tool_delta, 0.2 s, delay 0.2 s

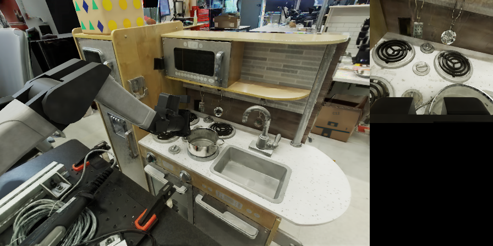R -4 437 597, 46 50 74, 88 -14 -45, 7. Camera 580, -2 54 84, 100 4 0

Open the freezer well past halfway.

R501500501501500500504
